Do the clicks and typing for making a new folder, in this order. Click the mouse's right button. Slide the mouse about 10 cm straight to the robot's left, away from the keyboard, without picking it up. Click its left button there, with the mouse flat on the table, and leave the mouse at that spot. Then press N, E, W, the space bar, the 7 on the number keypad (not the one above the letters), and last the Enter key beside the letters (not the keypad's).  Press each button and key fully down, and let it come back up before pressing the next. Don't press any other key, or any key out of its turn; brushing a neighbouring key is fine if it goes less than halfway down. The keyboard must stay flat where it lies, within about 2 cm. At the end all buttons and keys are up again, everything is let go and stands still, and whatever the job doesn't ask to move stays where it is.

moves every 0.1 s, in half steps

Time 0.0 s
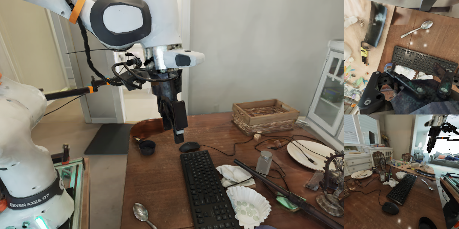C528 R501569354510598484467518593085e382472344

R505510522502500501491
R511520545502500501491
R518532571503502502494
R524540587
R529542595504504501500
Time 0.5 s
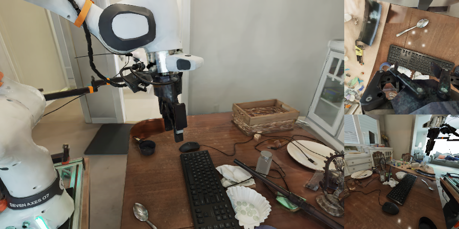C528 R502574363509598485466518593076e386470345

R529530573
R531528573504504501500
R534528577506504502500
R535534589506506502500
R530528575505506503500
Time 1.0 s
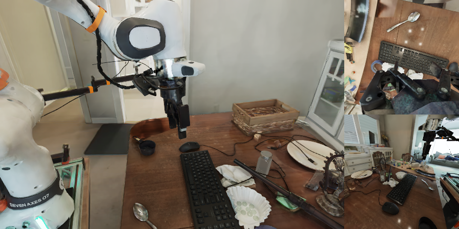C528 R505580376508599486467516593076e395468348

R531530577503504502500
R533532581506504502500
R535536589506504502500
R530530575506506502500
R531532577503506502500
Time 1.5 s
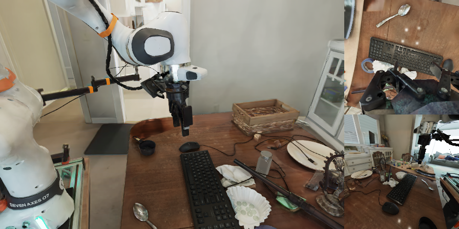C528 R508586388507599488467514593076e406468352

R533536581506506502500
R534540591506504502500
R527532575506504502500
R528534578505504503500
R530536582505506503500
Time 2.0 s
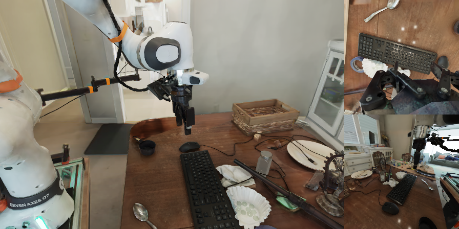C528 R511593401505599490467512594076e417469356

R534540591506506502500
R529534576504504501500
R531538577504504501500
R533540578
R536544588504504501500
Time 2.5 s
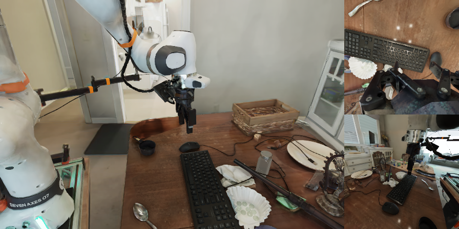C528 R513600414504600492469508595076e428472361

R532536571
R534540572
R536542576503504499500
R537548586
R532538571
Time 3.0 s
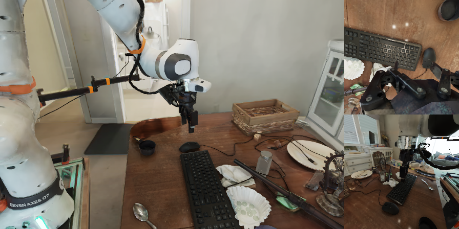C528 R516608426502600494469506595076e438476367

R531542573503504499500
R535546575
R536550583503504499500
R532540568
R532546571503502499500
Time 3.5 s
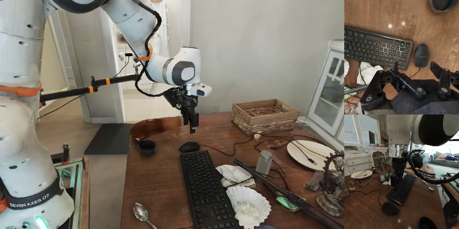C528 R519616438501600496470504595076e447483373

R535550575504502498500
R538554582504504498500
R532544568
R533548567503504499500
R533546562
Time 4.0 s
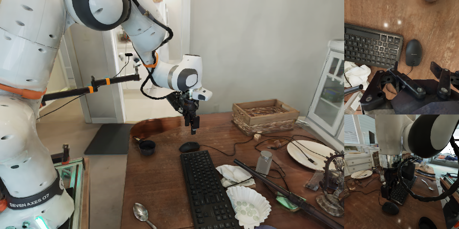C528 R521624448500600497470502596076e454490379

R534544558
R532540554502502497500
R530534546
R528524535
R526520529
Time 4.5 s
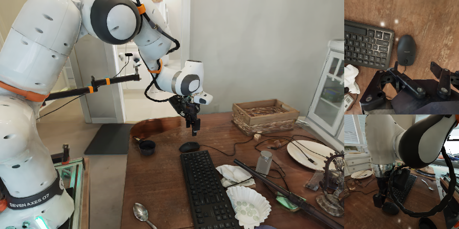C528 R523631457499600499470500596076e459498384

R525516524501504496500
R524514522
R524514522
R522514521
R522514521
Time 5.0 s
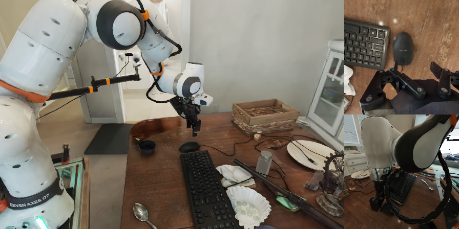C528 R524634460498600500471500596076e461501386

R521510516
R521506511
R521502509
R520500506
R518500505
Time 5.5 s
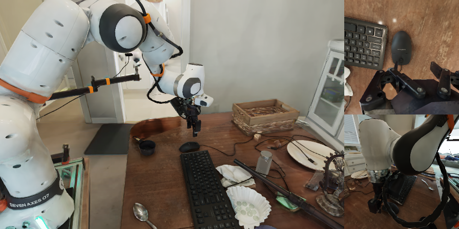C528 R524635461499600500471500596076e461503387

R517500504
R514500504
R508500503
R503500502
hold
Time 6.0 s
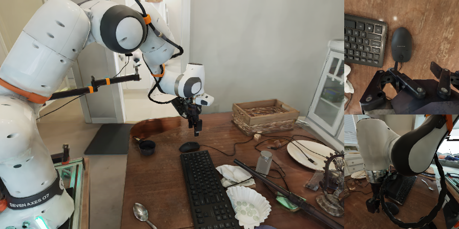C528 R526635462501600499472501596076e462504388

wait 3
R499522497502498501500
R499538497
R501546498502496501500
R502548501
R503542502
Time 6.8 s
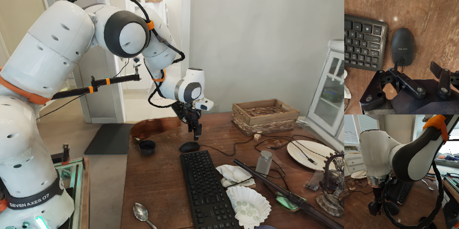C528 R526641461500600499472501596076e463506389

R504534505
R506528506
R506520506
R506512506
R504506505
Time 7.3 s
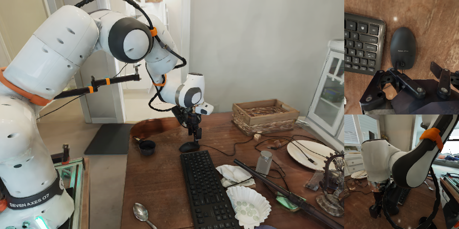C528 R526646461500600499472501596076e465510390

R504504505
R502506504
R502508504
R502510504
R502510504
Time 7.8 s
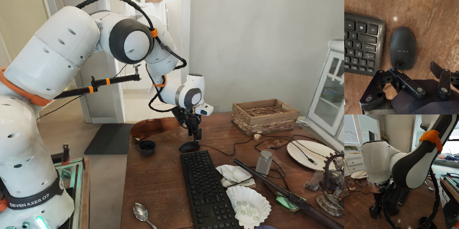C528 R526647461500600499471501596076e465510390

R502510504
R502510504
R502510504
R501510503
R501508503
R501508503
R499508502
R499508502
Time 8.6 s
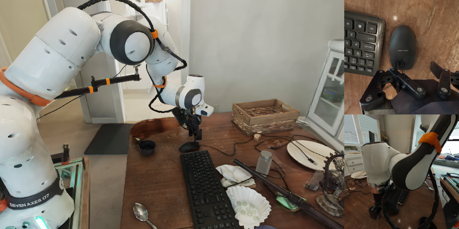C528 R527648461500600499471501596076e465511390

R499508502
R497508501
R497508501
R496506499
R496506499
R495478497
R495450497
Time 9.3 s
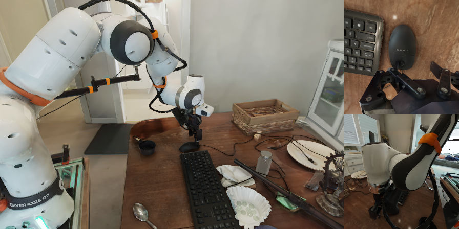C528 R527648462501600500471500596076e465511390

R476442475
R458436451
R453444448
R441456433
R439468429
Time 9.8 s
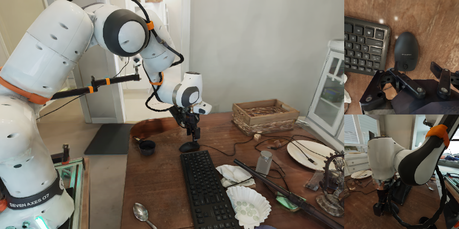C528 R523644457501600499471501596076e463505388

R439474432
R456484447
R472490465
R486494481
R495498492
